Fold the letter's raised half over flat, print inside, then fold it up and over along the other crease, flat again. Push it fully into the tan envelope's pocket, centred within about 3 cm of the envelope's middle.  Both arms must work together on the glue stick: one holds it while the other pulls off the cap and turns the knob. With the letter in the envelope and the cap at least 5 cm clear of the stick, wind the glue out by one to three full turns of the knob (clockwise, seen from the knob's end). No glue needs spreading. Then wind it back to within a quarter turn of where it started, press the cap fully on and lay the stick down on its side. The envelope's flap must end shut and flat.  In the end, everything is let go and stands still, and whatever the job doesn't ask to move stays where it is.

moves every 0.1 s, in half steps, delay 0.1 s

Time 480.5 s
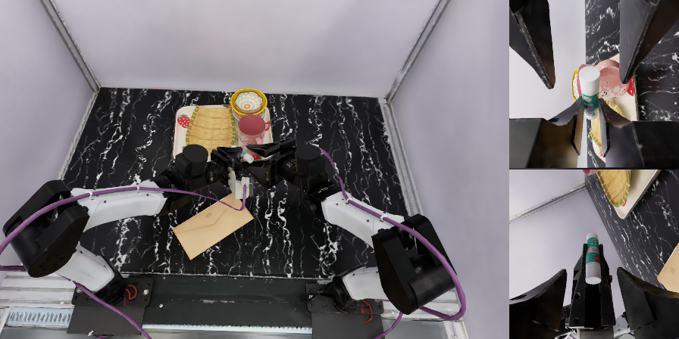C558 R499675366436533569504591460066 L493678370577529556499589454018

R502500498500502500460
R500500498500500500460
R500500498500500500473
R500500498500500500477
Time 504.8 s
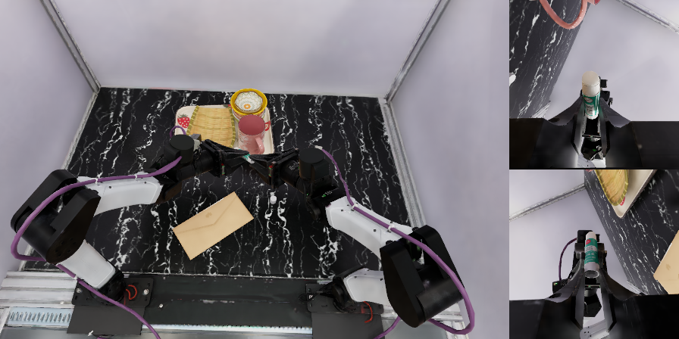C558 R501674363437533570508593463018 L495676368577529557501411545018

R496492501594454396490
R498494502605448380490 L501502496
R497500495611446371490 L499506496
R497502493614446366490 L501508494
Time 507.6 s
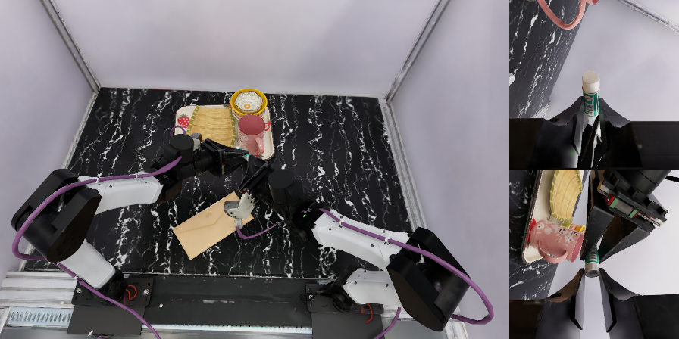C558 R498674361437532571463408508018 L495676368577528557500410544018

R502502500498500502531
R502502500498500502531
R502502500498500500528
R504508499 L497504505505498505490
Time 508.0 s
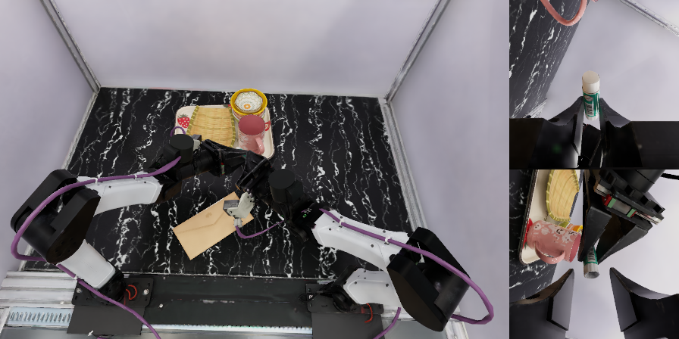C558 R498672361436530571465407508049 L495675367578528556498412548018

R504512499495500497500 L497508505507498507490
R504512499495500497500 L497508505507498507490
R502512498495500495500 L496506507507498505490
R502508498463516531500 L496504507505498505490
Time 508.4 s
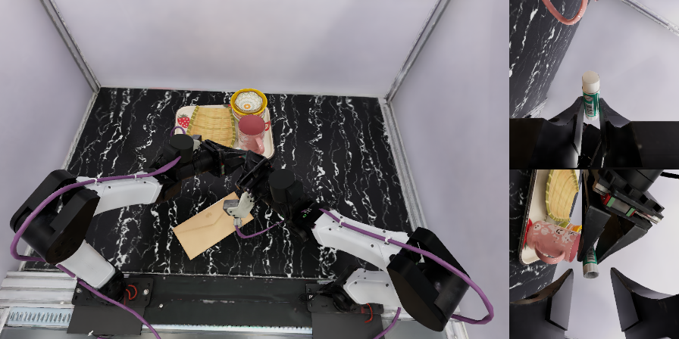C558 R498673361437530571465407508049 L495675367578529555499412547018

R500502500431532568500 L497502505505498503490
R499490504406546602500 L497502505
R496472509396554622500 L499502506
R496472507391558629500 L499500504
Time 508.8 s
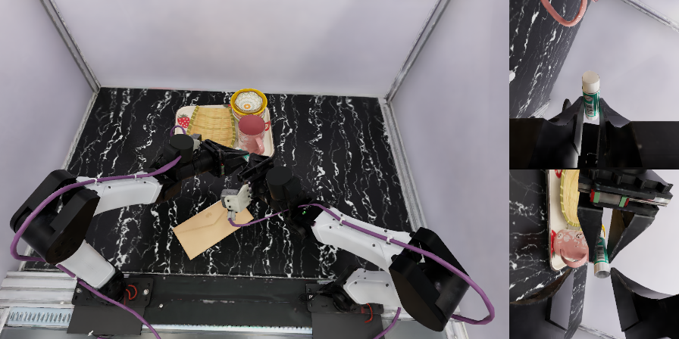C558 R498675361438534570501410545049 L495676367578529556501411545018

R499480506386560632500
R497486504382558634500
R494484501383556636500
R492484500383556638500
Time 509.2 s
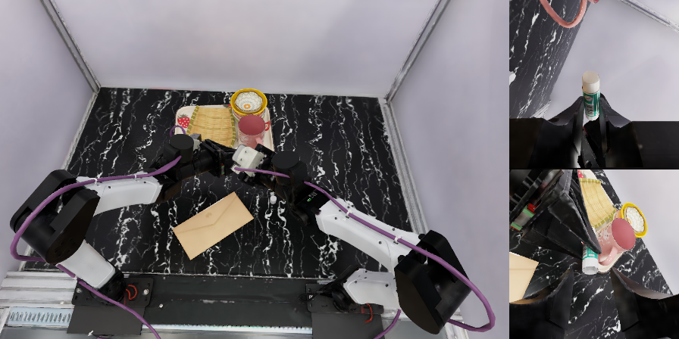C558 R500674363440534572556454569049 L495676367577529556501411545019

R488484498383556638500
R486482499383554638500
R484482499385554638500
R486486499385554638500
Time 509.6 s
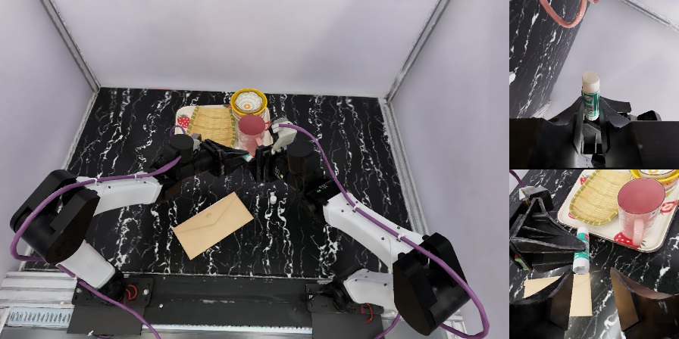C558 R502675364440535572580535549049 L495676367577529556501411545019

R486492497385554638500
R488498498383554638500
R490496500385556636500
R489488504419540600500
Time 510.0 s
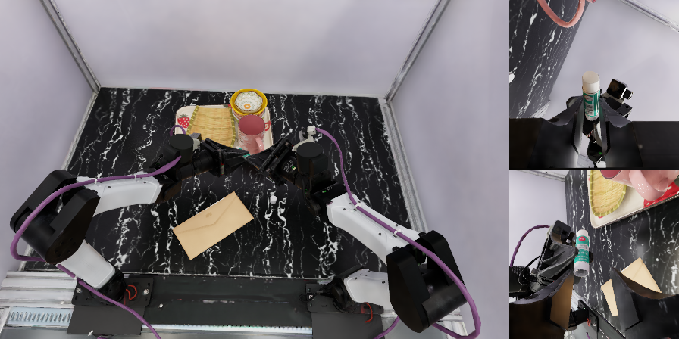C558 R502676362439537570544589492049 L495675368578528557500410544019

R493482507452526566500
R496480511479512535500
R496486509494506519500
R499494506498502508500
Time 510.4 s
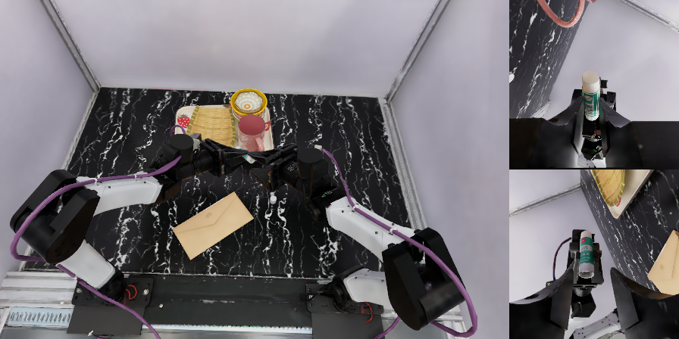C558 R501675362438535570508592461049 L495675368578528557500410544019

R499496506
hold
hold
hold
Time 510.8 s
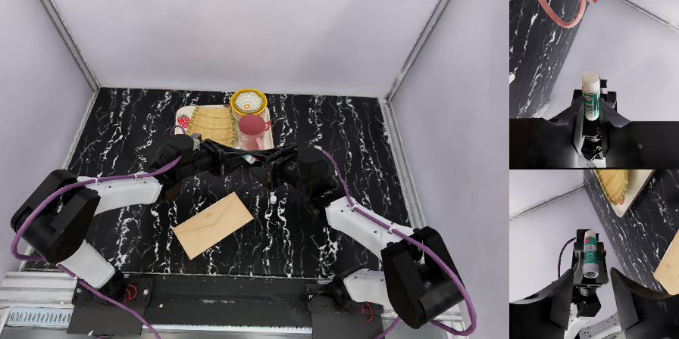C558 R500674363437534570506592461049 L495676368577529556501410545019

hold
hold
hold
hold
R500500500502498498460
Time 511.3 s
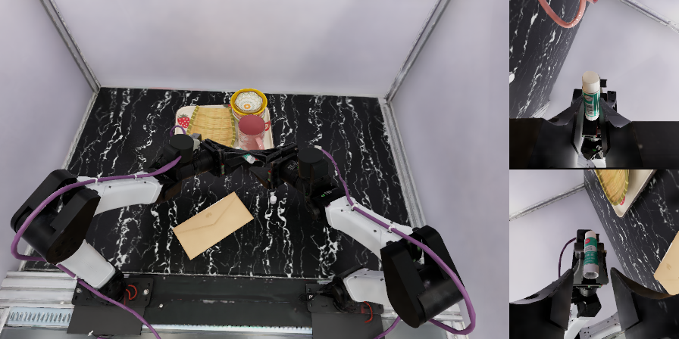C558 R500674363437534570506592461049 L495676368577529556500411545019

R500500500502498498460
R500500500502498500464
R500500500500500500483
R500500500500500500483
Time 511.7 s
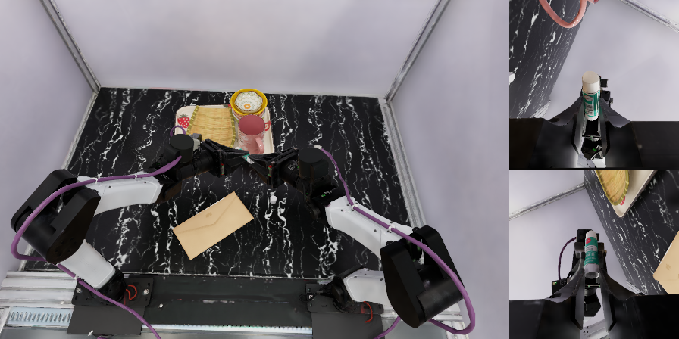C558 R500674363437534570507592461018 L495676368577529556501411545018

R500500500500500500483
R500498500534484464490
R498496502565468427490
R498494502592454396490
R496490501607446381490 L500496500
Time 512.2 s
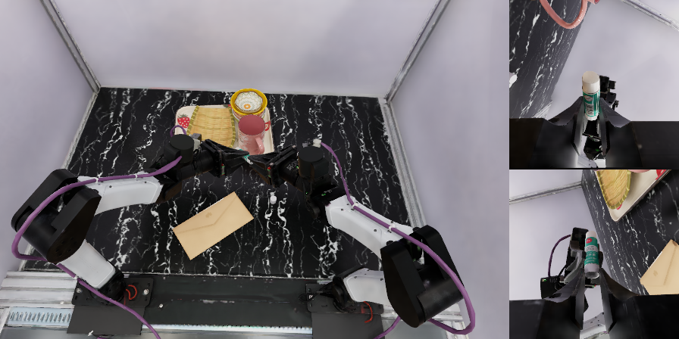C558 R500674363437533570524594477018 L495676368577529556502410544018

R496490499615444372490 L500496500
R496490499620444369490 L500496500
R497490495621444365490 L500496498
R497492493621444365490 L501496496
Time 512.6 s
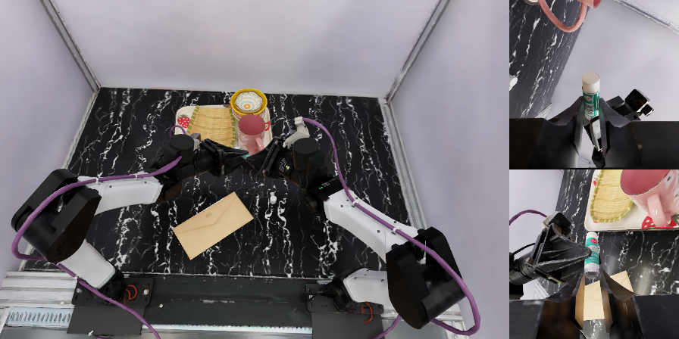C558 R500673364437532570570563534018 L495676368576529558501410544018

R498494491619444363490 L503494495
R500496492617444362490 L503496495
R502500492617444362490 L503494496
R502502490617444364490 L501494496
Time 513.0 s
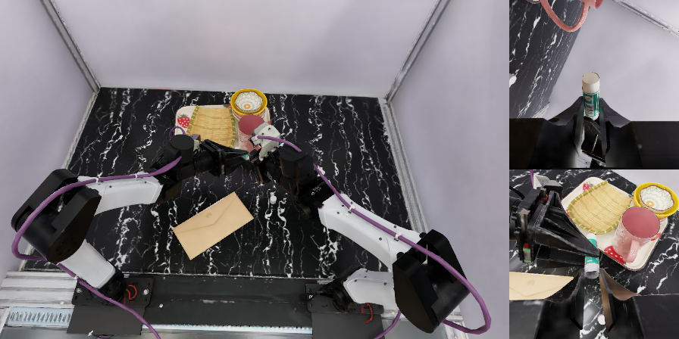C558 R498672363437531571566473570018 L495676368576530557500411546018

R504504491617444364490 L500496498
R506504491618444366490 L502496498
R507504493620446367490 L502496498
R509504496620446369490 L500496498
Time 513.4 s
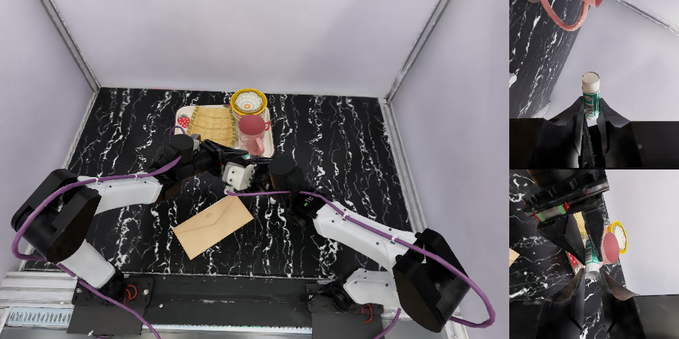C558 R497673362435532569516417553018 L495676368577529557501411545018

R509502498588462403490 L500496500
R508498500555480440490 L500496500
R506496501529494469490 L500496502
R504496501515500487490 L500496502
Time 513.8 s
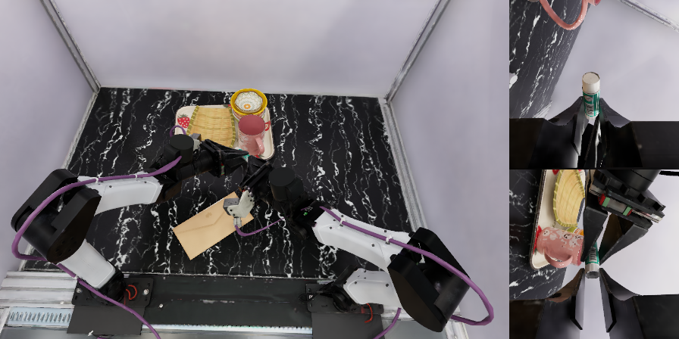C558 R497674361435533569466407512018 L495676368577529557501410544018

R506498501507504493490
R506498501504504499490
R506498501
R506498501
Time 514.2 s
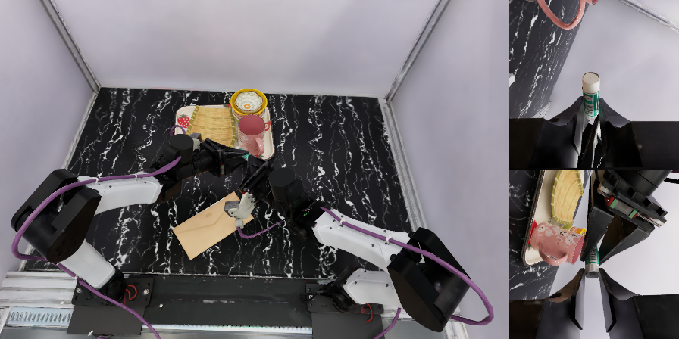C558 R497674361435533569463408509018 L495676368577528557501410544018

R504500501
R504500501
R504500501
R504500503
